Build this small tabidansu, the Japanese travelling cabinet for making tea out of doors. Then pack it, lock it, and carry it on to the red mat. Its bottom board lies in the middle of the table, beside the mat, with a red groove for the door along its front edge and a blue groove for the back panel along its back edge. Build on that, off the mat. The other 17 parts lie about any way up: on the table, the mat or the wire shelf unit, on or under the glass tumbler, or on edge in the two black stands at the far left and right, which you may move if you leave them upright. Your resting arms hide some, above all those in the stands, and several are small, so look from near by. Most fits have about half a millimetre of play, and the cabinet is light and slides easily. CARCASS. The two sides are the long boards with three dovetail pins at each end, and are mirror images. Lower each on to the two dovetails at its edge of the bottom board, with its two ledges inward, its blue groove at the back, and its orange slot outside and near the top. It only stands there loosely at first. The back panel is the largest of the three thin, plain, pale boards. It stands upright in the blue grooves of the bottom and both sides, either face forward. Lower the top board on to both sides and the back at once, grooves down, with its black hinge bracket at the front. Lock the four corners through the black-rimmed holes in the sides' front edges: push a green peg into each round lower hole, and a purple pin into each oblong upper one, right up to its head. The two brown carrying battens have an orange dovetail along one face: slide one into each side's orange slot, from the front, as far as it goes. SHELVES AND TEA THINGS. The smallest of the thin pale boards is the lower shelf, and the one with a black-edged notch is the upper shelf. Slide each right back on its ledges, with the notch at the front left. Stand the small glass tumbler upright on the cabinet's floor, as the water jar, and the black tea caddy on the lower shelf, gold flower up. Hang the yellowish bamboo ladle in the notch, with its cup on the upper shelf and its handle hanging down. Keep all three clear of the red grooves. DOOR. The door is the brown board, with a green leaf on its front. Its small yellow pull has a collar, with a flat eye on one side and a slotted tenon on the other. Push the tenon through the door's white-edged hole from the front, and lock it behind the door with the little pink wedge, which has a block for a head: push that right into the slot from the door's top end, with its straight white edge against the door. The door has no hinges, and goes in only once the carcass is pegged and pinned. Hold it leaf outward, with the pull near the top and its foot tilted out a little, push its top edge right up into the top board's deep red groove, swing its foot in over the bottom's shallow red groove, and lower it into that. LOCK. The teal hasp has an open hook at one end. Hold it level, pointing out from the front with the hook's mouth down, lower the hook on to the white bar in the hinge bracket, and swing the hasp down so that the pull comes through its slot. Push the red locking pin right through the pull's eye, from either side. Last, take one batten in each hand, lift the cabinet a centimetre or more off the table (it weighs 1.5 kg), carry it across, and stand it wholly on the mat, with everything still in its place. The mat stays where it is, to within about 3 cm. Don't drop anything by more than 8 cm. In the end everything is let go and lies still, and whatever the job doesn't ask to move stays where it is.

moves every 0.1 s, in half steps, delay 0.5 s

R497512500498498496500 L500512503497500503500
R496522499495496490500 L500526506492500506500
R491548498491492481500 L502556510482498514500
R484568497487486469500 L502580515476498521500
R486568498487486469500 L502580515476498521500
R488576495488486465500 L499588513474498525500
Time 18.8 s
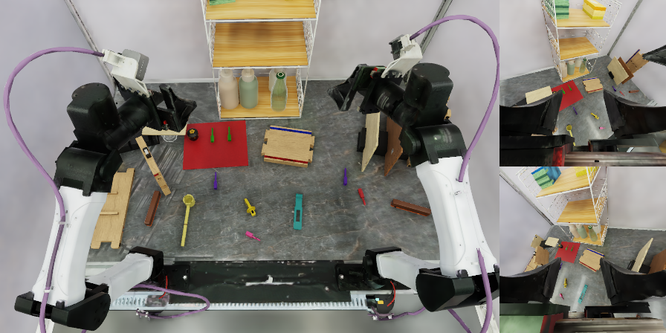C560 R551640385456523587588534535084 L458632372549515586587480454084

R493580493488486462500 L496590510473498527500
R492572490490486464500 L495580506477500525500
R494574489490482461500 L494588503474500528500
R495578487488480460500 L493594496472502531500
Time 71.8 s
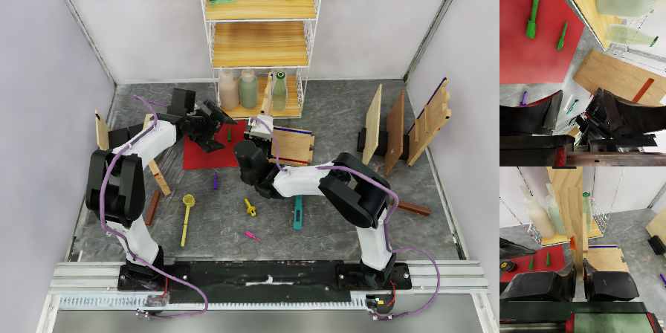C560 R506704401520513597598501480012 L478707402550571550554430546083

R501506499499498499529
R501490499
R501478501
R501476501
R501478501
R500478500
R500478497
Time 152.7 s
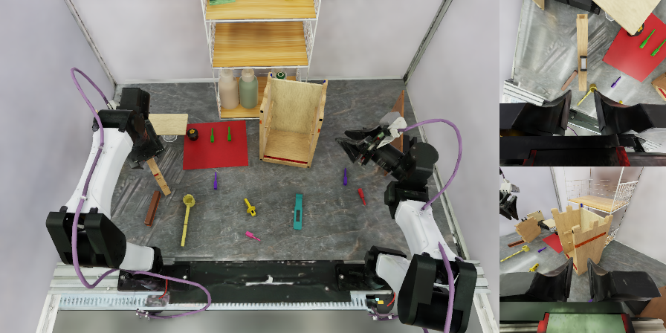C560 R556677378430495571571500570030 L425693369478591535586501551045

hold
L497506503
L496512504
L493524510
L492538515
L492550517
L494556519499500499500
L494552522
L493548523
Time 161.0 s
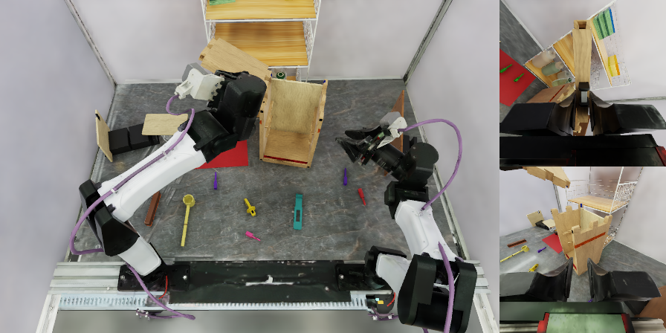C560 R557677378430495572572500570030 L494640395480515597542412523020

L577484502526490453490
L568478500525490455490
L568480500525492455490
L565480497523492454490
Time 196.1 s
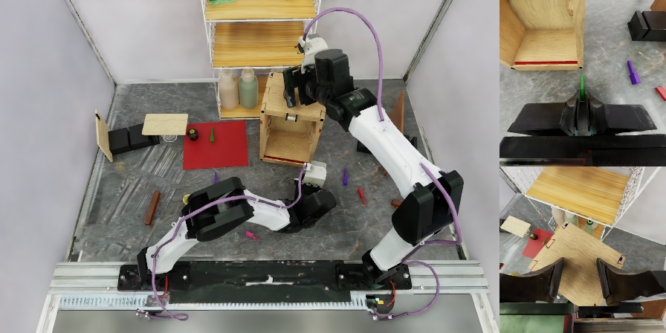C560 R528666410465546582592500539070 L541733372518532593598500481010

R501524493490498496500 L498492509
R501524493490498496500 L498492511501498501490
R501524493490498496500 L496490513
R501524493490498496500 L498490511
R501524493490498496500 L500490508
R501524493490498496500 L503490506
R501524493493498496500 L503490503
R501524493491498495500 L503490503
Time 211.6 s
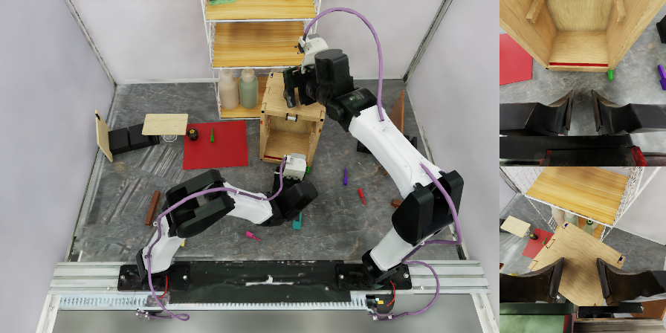C560 R528666410465546582592500539070 L521729376509535593599504489035

R501524493490498496500 L424472533502504515500
R501524493490498496500 L426472540501506514500
R501524493490498496500 L428474543502506513500
R501524493490498496500 L433474550502504507500
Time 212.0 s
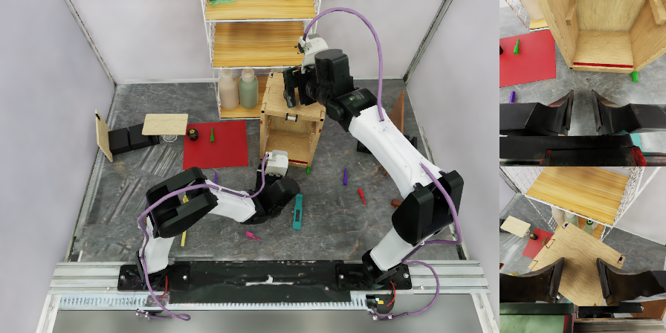C560 R528666410465546582592500539070 L507728378503536593599509493035

R501524493490498496500 L440476554
R501524493490498496500 L445476558503504500500
R501524493490498496500 L446476562504504493500
R501524493490498496500 L449476565505504488500
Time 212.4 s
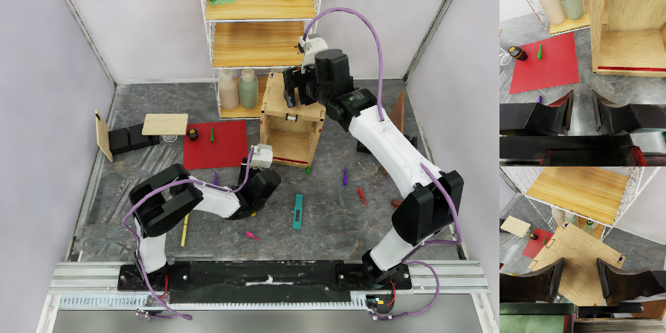C560 R528666410465546582592500539070 L493726383497535593598518496035

R501524493490498496500 L451474566506504484500
R501524493490498496500 L452474567506502481500
R501524493490498496500 L458476564506504478500
R501524493490498496500 L469478558506504478500
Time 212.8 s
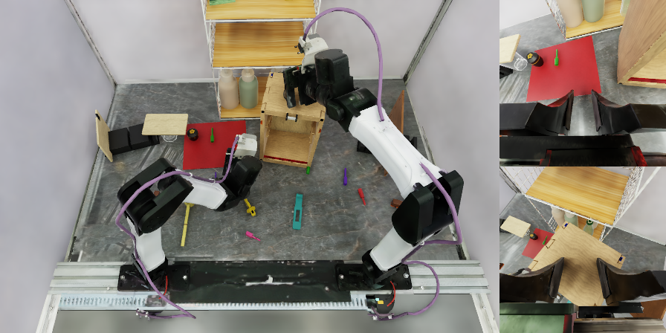C560 R528666410465546582592500539070 L481726392492536593598521501035

R501524493490498496500 L484480548506508481500
R501524493490498496500 L496480543508508483500
R501524493490498496500 L502480540509508484500
R501524493490498496500 L502480540509506484500
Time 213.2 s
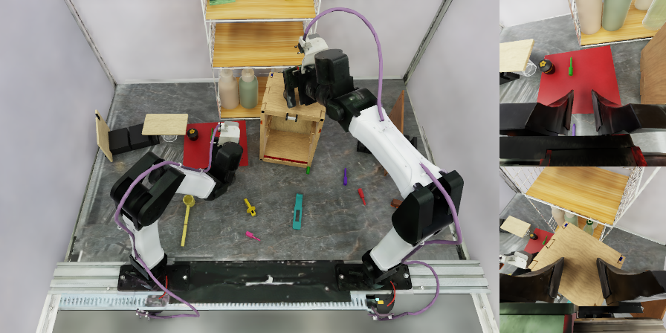C560 R528666410465546582592500539070 L469725402488535593599515506035

R501524493490498496500 L502480537508506485500
R501524493490498496500 L503478535508506485500
R501524493490498496500 L507478531508506485500
R501524493490498496500 L507480531508506485500
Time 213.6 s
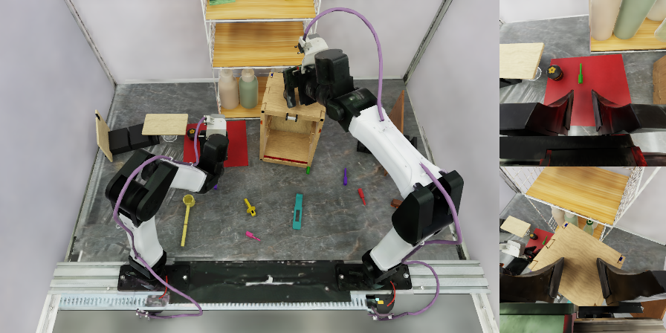C560 R528666410465546582592500539070 L464725407489535593599510508035

R501524493490498496500 L506480529506506487500
R501524493490498496500 L506480529506504487500
R501524493490498496500 L508480526506506487500
R501524493490498496500 L512482522507506490500
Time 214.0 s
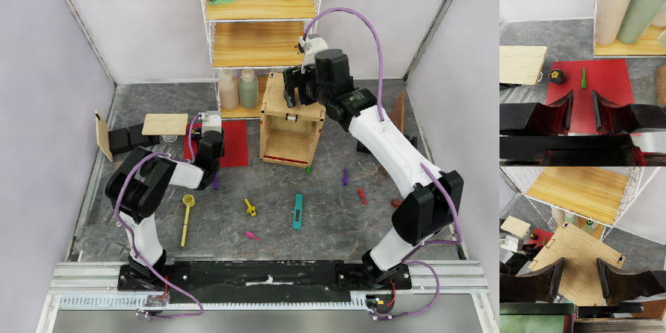C560 R528666410465546582592500539070 L461725410489534593599507509035

R501524493490498496500 L515484516505506491500
R501524493490498496500 L515482516505506491500
R501524493490498496500 L515482516505506491500
R501524493490498496500 L515480516505506491500
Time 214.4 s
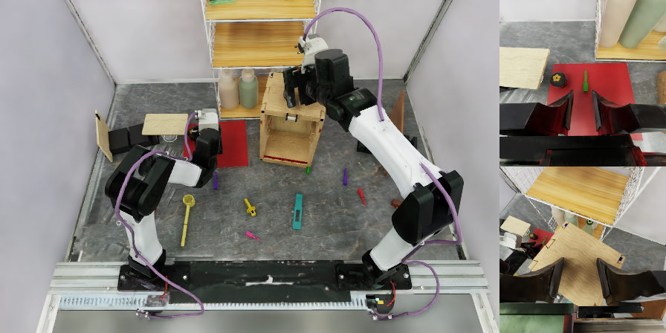C560 R528666410465546582592500539070 L460724412489534593599504510035

R501524493490498496500 L512484514505506494500
R501524493490498496500 L506490508504504496500
R501524493490498496500 L502494504
R501524493490498496500
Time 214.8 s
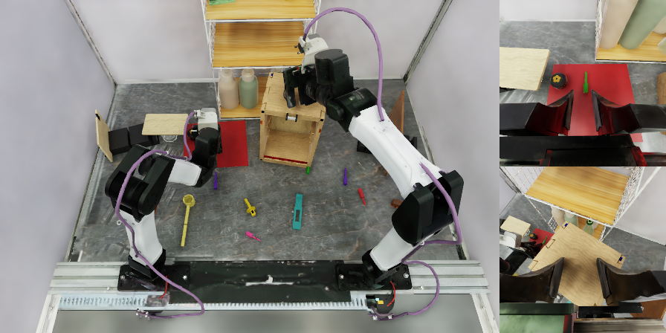C560 R528666410465546582592500539070 L460724412490534594599503509035

R501524493490498496500
R501524493490498496500
R501524493490498496500
R501524493490498496500 L497504500
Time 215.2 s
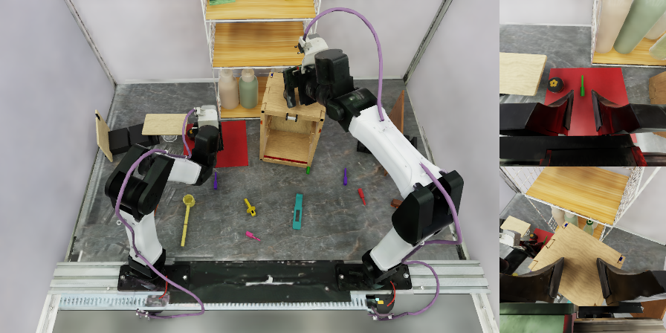C560 R528666410465546582592500539070 L462722414493532594600500507035

R501524493490498496500 L497510503
R501524493490498496500 L496522507
R501524493490498496500 L493536510
R501524493490498496500 L495540512
R501524493490498496500 L498532511
R501524493490498496500 L501518511
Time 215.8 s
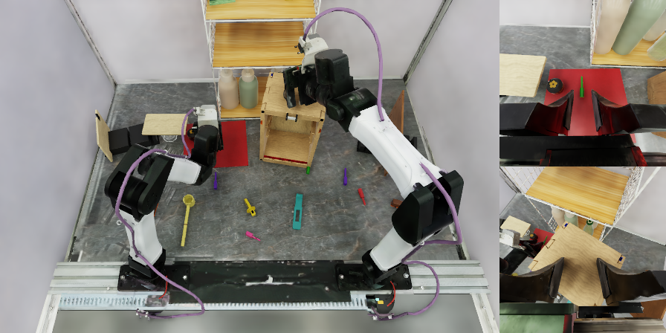C560 R528666410465546582592500539070 L462722414494531595600500507035

R501524493490498496500 L503510511
R501524493490498496500 L503510511
R501524493490498496500 L502514510
R501524493491498498500 L499514507
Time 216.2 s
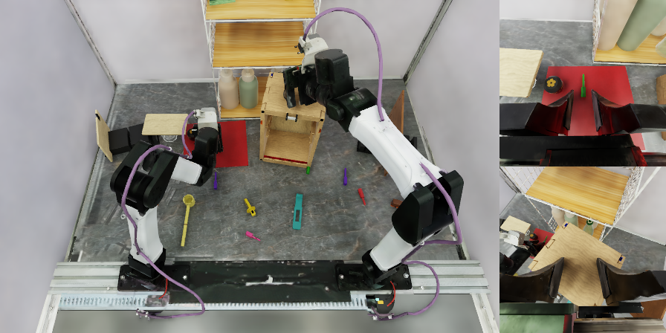C560 R528666410465546582592500539070 L460729415493533594600500508035

R501524493490498496500 L499512507
R500524492490498496500 L499510507
R500524492490498496500 L500506506
R501524493490498496500 L500506503
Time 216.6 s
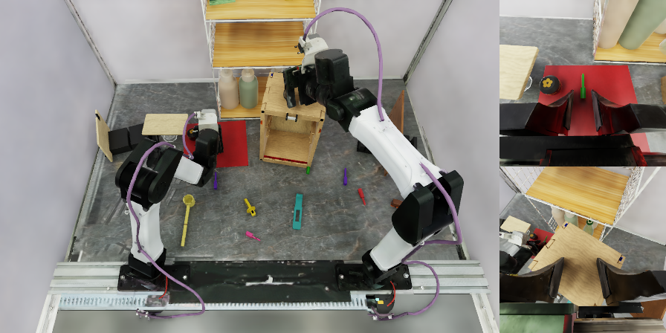C560 R528666410465546582592500539070 L461731417493532594600499507035

R501524493490498496500 L500504500
R501524493490498496500 L500504500
R501524493490498496500 L500504500
R501524493490498496500 L500504500
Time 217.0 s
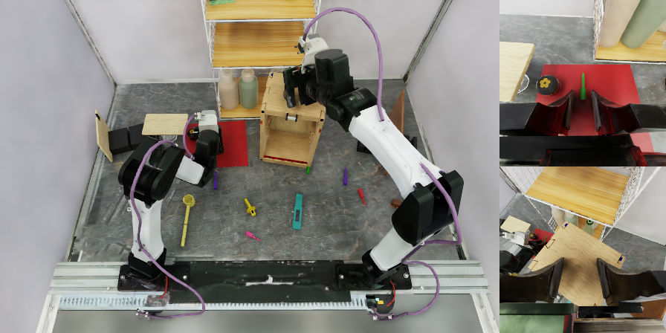C560 R528666410465546582592500539070 L461732417493532595600499507035

R501524493490498496500 L500504500
R501524493490498496500 L500504500
R501524493490498496500 L499504499
R501524493490498496500 L499504499
R501524493490498496500 L499504499
R501524493490498496500 L499504499
R501524493490498496500 L500504497
R501524493490498496500 L500504497499500501464
R501524493490498496500 L499504499497498500464
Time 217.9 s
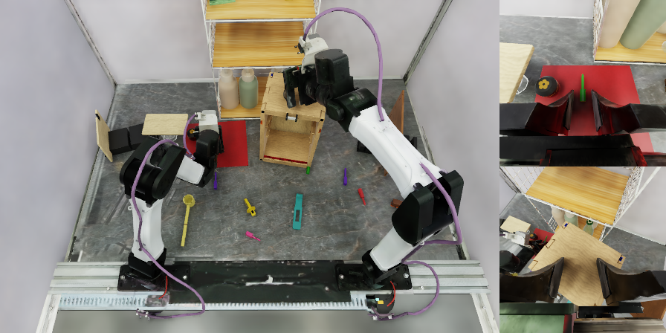C560 R528666410465546582592500539070 L461732418493531595600499507035

R501524493490498496500 L500504497497500500478
R501524493490498496500 L500504497497498500490
R501524493490498496500 L500504497497498500490
R501524493490498496500 L500504497497498500490
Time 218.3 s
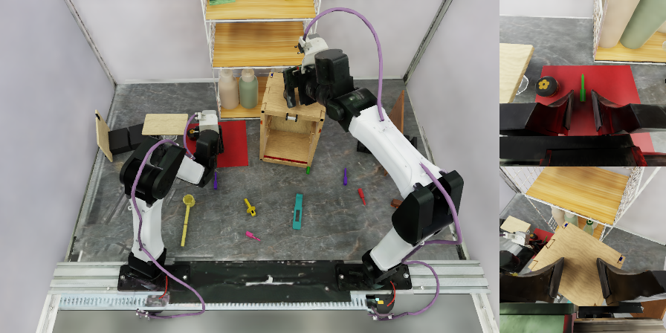C560 R528666410465546582592500539070 L461732418493531595600500507022

R501524493490498496500 L498504496
R501524493490498496500 L498504496
R501524493490498496500 L498504496
R501524493490498496500 L498504496
R501524493490498496500 L498504496
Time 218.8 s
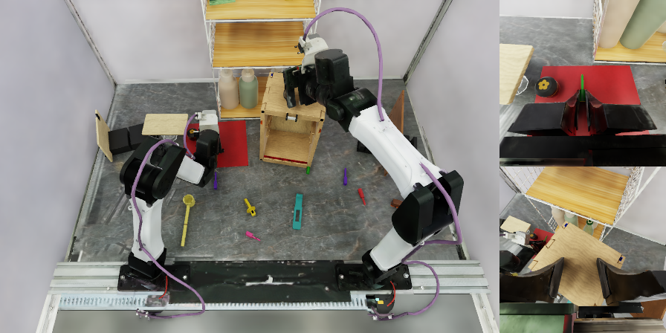C560 R528666410465546582592500539070 L461732418493531595600500507010

R501524493490498496500 L498504496
R501524493490498496500 L497504497
R501524493491498498500 L497504497
R501524493490498496500 L497504497
R501524493490498496500 L497504497
R500524492490498496500 L497504497
R501524493490498496500 L497504497
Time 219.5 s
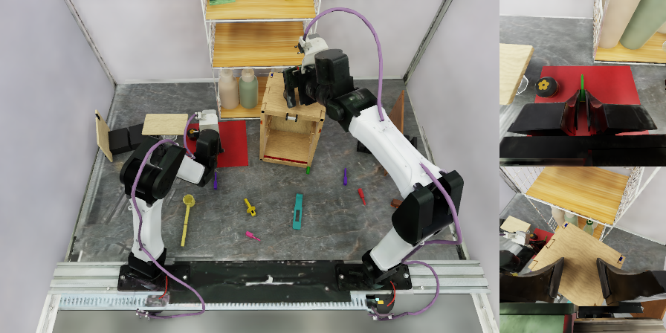C560 R528666410465546582592500539070 L461732418493531595600499508010

R501524493490498496500 L498504496
R501524493490498496500 L498498496
R501524493490498496500 L498492496
R501524493490498496500 L506480487499502501490
R501524493490498496500 L516470479
R501524493490498496500 L533464460500506500490
R501524493490498496500 L554456444503510497490
R501524493490498496500 L550456454508510494490
R501524493490498496500 L554456455511510491490
R501524493490498496500 L553462454512508489490
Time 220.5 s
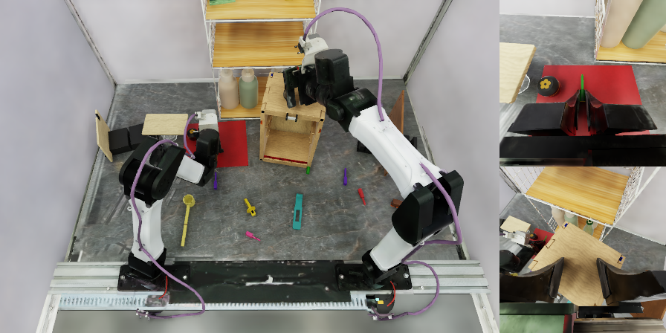C560 R528666410465546582592500539070 L460732417491534594600501509010

R501524493491498498500 L559468440511508488490
R501524493490498496500 L552464458514508488490
R501524493490498496500 L552460461515508487490
R500524492490498496500 L552462458515506487490
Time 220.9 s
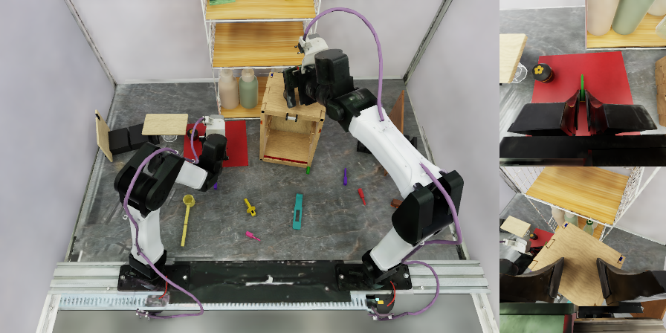C560 R528666410465546582592500539070 L467731408495537593600504503010

R501524493490498496500 L560462446515508484490
R501524493490498496500 L555460458515508484490
R501524493490498496500 L555462458515506484490
R501524493490498496500 L553464456513506485490
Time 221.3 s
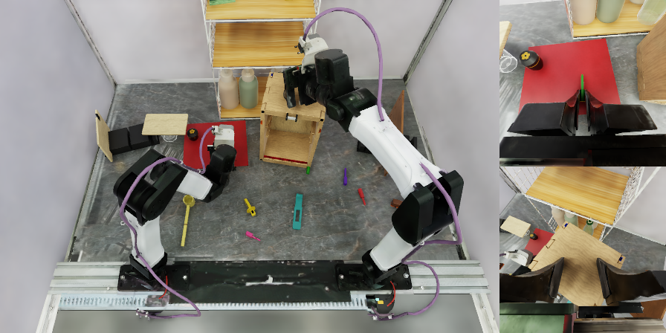C560 R528666410465546582592500539070 L475731399500539592600505498010

R501524493490498496500 L560468443513508485490
R501524493490498496500 L553468454512508484490
R501524493490498496500 L553472459511506485490
R501524493490498496500 L551476465511504485490
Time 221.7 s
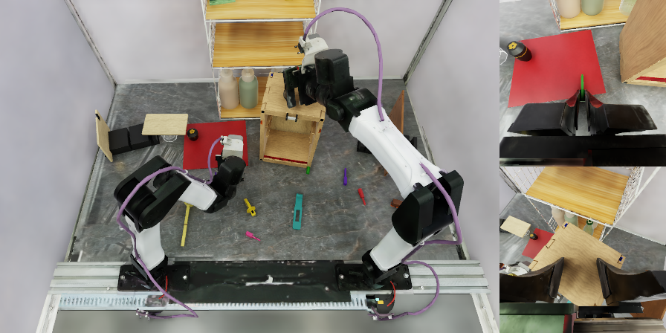C560 R528666410465546582592500539070 L482731390505538592600504493010

R501524493490498496500 L552480463511504488490
R501524493490498496500 L559488470511508488490
R501524493490498496500 L552494485509506490490
R501524493490498496500 L540496498508502488490
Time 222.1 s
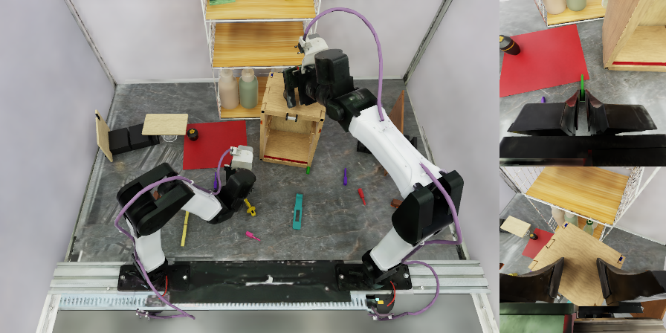C560 R528666410465546582592500539070 L489731381511537592599504487010

R501524493490498496500 L539486517509500484490
R501524493490498496500 L538486524509502484490
R501524493491498498500 L535488527508504485490
R501524493490498496500 L532488524506504487490
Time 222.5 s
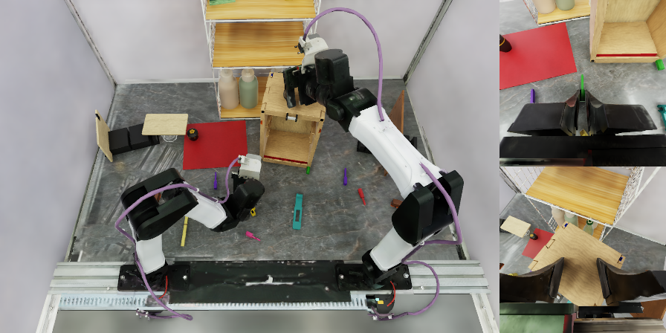C560 R528666410465546582592500539070 L495733375513537592598506483010

R501524493490498496500 L529490521505506488490
R501524493490498496500 L527490524505506488490
R501524493490498496500 L524492527505506488490
R501524493490498496500 L522492526504506490490
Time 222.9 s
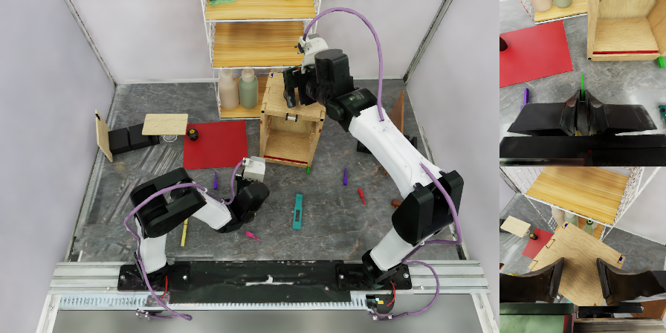C560 R528666410465546582592500539070 L497733376512535593599505485010

R500524492490498496500 L522492523504508490490
R501524493490498496500 L522492517502508491490
R501524493491498498500 L522492515502508491490
R501524493490498496500 L522492512502508491490
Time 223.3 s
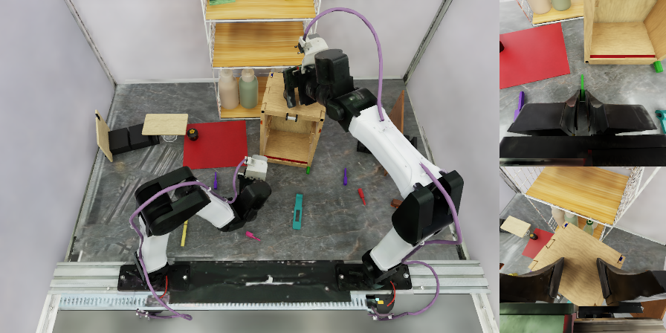C560 R528666410465546582592500539070 L499733378512534593599504486010

R501524493490498496500 L520492510504508493490
R501524493490498496500 L520492510504508493490
R501524493490498496500 L520492510504508493490
R501524493490498496500 L519492509502506491490
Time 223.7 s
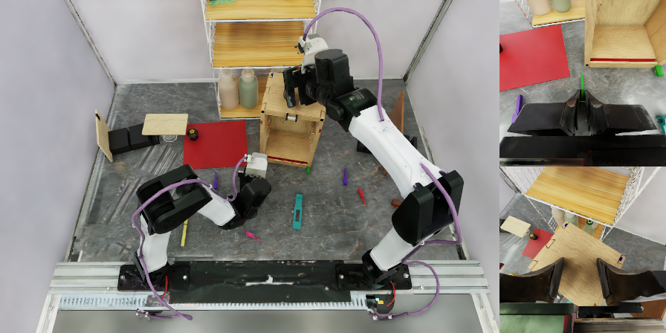C560 R528666410465546582592500539070 L499733379512533593599503486010

R501524493490498496500 L516492506501506493490
R501524493490498496500 L510492504501504496490
R501524493490498496500 L506492503
R501524493490498496500 L503492503
R501524493490498496500 L500492503
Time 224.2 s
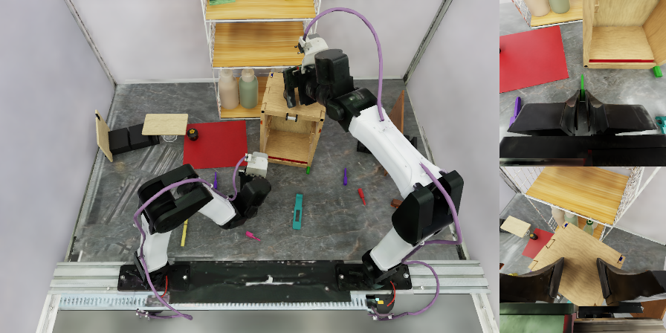C560 R528666410465546582592500539070 L500733380514533593599502484010

R501524493490498496500 L500494503
R501524493490498496500 L500494503
R501524493490498496500 L500494503
R501524493490498496500 L499494501
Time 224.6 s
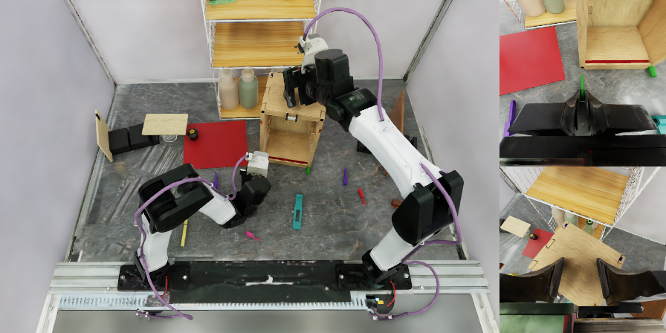C560 R528666410465546582592500539070 L502733380517533593598501481010

R501524493490498496500 L499496501
R501524493490498496500
R501524493490498496500
R501524493490498496500
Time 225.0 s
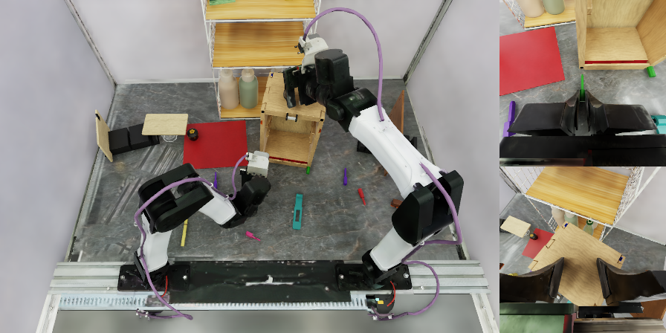C560 R528666410465546582592500539070 L502733380518533593598500481010

R501524493490498496500
R501524493490498496500
R501524493490498496500 L499498501
R501524493490498496500 L499498504
R501524493490498496500 L499498504
R501524493490498496500 L499498504
R501524493490498496500 L499500504
R501524493490498496500 L499500507
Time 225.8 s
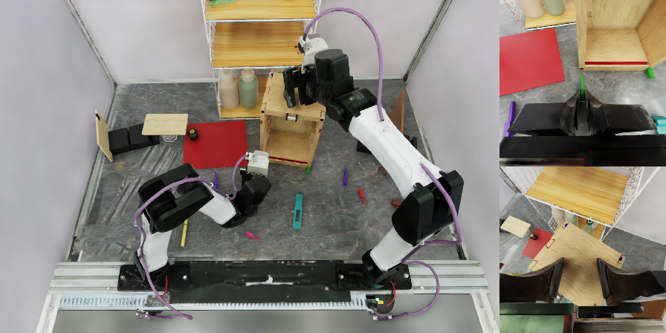C560 R528666410465546582592500539070 L502732381517532593598500482010

R501524493490498496500 L499500507
R501524493490498496500 L498500509
R501524493490498496500 L497502506
R501524493490498496500 L497504506
R501524493490498496500 L499506504
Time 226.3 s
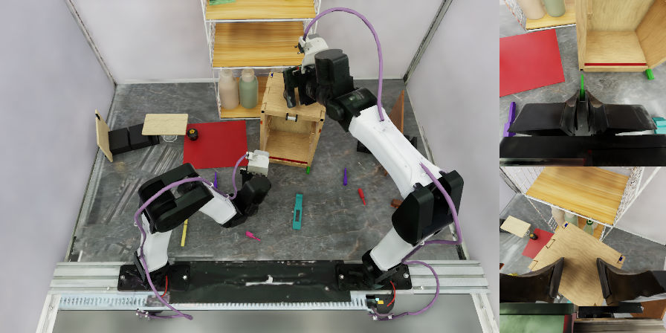C560 R528666410465546582592500539070 L502732381517532593598500482010

R501524493490498496500 L499506504499502501490
R501524493490498496500 L499506504
R501524493490498496500 L500508503
R501524493490498496500 L500508503
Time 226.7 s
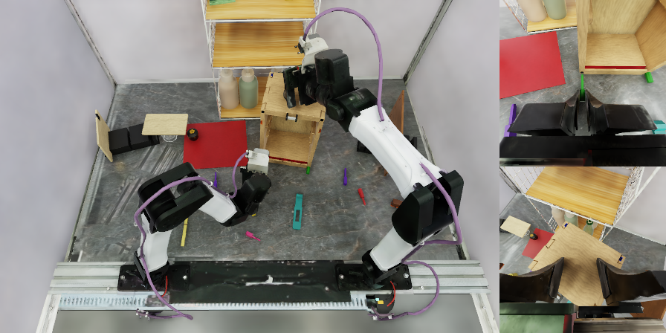C560 R528666410465546582592500539070 L502731382516531594599499483010

R501524493490498496500 L501508501
R501524493490498496500 L500508503
R501524493490498496500 L501508501
R501524493490498496500 L504506501
